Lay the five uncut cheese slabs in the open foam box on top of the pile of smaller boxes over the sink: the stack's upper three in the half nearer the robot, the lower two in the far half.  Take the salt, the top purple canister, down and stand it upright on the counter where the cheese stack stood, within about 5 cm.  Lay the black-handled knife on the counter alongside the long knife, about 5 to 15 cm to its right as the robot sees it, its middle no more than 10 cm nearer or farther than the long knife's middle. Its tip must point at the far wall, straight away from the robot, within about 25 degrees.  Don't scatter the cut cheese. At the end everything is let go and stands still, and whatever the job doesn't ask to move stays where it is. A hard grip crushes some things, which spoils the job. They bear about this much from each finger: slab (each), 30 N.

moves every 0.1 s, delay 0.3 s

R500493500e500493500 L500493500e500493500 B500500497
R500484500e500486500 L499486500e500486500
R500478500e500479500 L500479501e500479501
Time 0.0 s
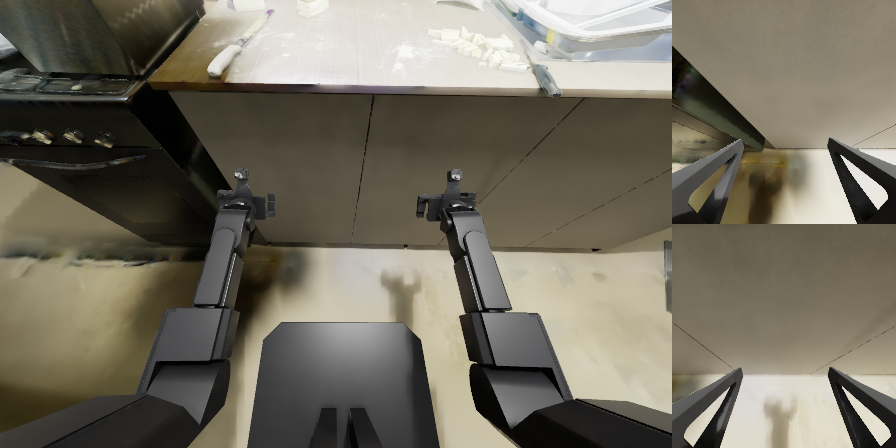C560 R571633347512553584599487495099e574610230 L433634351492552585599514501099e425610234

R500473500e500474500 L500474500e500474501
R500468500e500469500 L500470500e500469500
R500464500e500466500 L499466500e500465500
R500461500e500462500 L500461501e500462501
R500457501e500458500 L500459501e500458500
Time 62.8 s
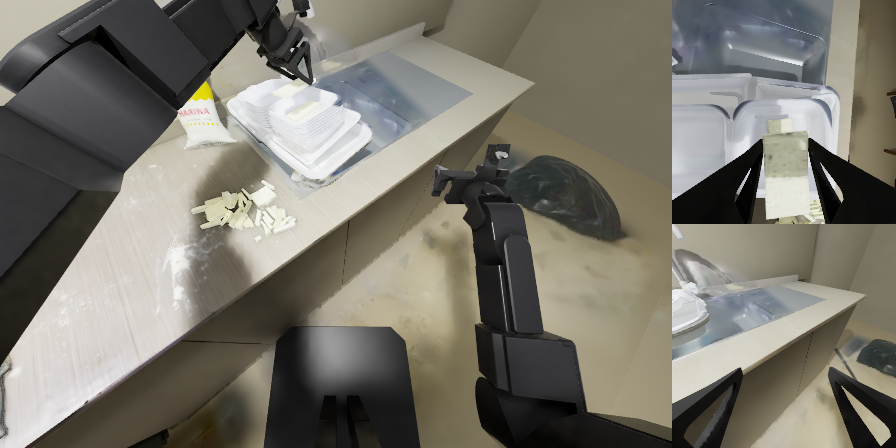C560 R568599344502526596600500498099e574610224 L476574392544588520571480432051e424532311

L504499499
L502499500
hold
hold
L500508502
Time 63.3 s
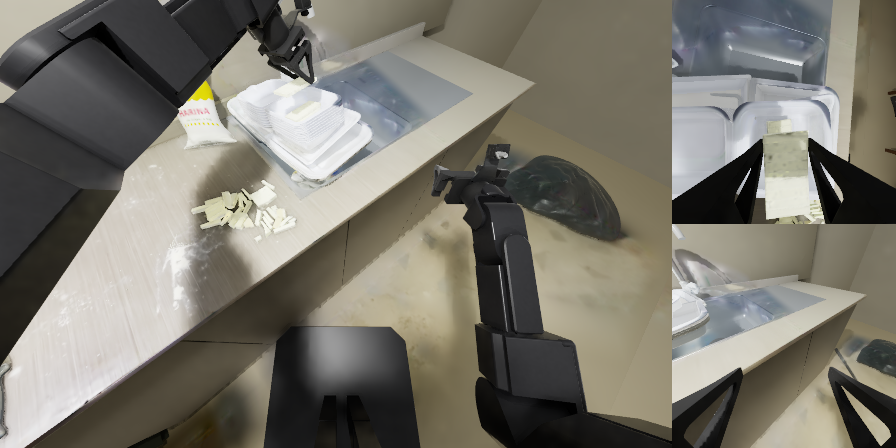C560 R568599344502526596600500498099e574610224 L477574392544588520570480432051e425532312

L499518504
L499523503
L498523501
L499522500
L500524499
L501524498
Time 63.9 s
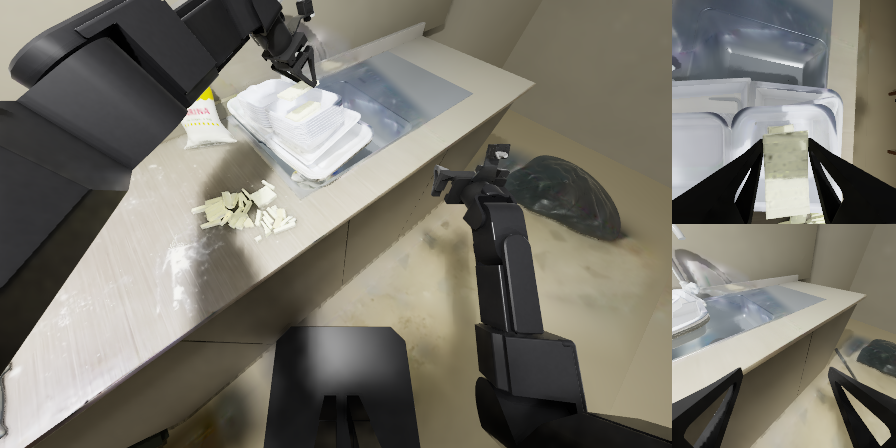C560 R568599344502526596600500498099e574610224 L478577394545587521569480431051e427532312

L501523498
L499517498
L498511498
L497507498500499501519
L497506498500500501519
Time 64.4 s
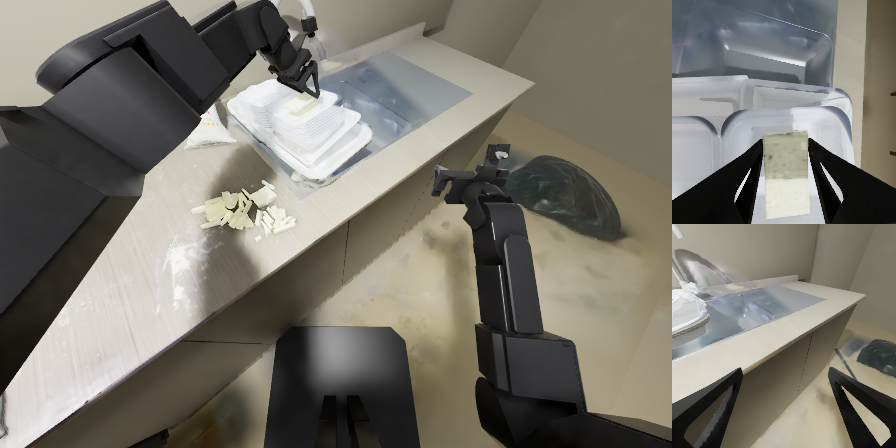C560 R568599344502526596600500498099e574610224 L480584394545587521570480431051e430534313

L497507497499501501513
L494507498
L494506499
L497504499
L498501500
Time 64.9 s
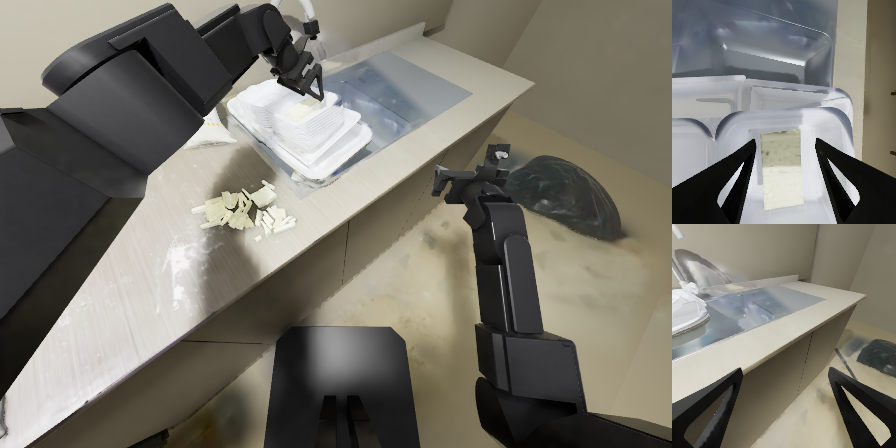C560 R568599344502526596600500498099e574610224 L481585394545587521569480431069e431534313

hold
hold
hold
L498499500
hold
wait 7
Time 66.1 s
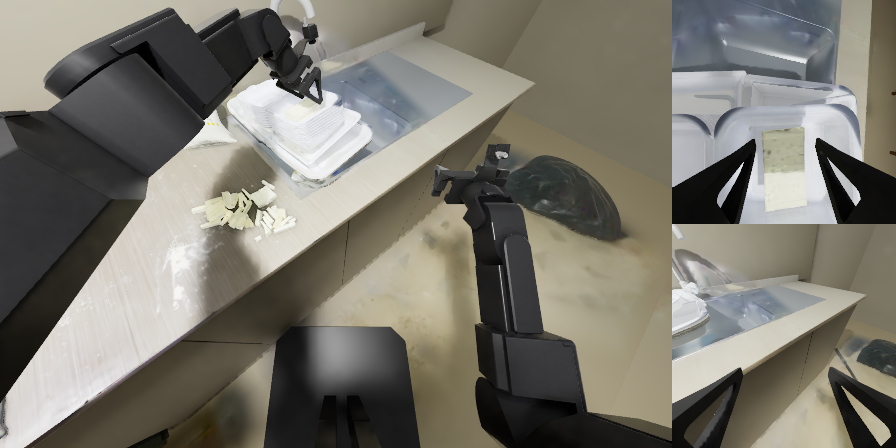C560 R568599344502526596600500498099e574610224 L480587394544587520570480431069e431535313

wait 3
L497486499
L494472498
L488459494
L484451491503499498500
L469463478505496500500
L458479464506494502500
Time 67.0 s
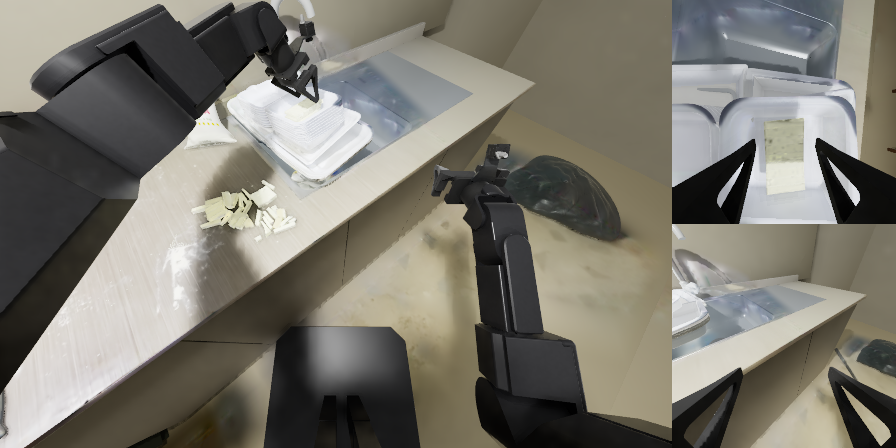C560 R568599344502526596600500498099e574610224 L477584392542589518571480432069e425535311

L451499450505494504500
L450508446504494505500
L454503446504495504505e442501449
L452498449505494504505e447493447
L447503449504493505500
